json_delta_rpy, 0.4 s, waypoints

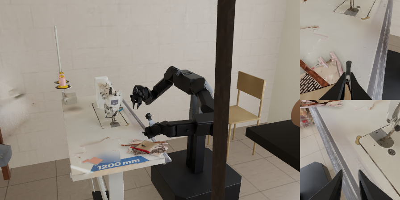R 484 -97 80, 41 70 -59, 86 -51 0, 27. L 548 290 59, 31 -77 -56, -93 -37 0, 8. Base. Camera 1055 1640 805, -35 -87 -34, -93 37 0

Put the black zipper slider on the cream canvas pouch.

{"right": {"position": {"x": -4.4, "y": 1.1, "z": 1.0}, "rotation": {"roll": 0.2, "pitch": -0.3, "yaw": 0.2}}, "left": {"position": {"x": 3.4, "y": 33.4, "z": -4.6}, "rotation": {"roll": 0.0, "pitch": -0.1, "yaw": 4.1}, "grip": 0.00}}
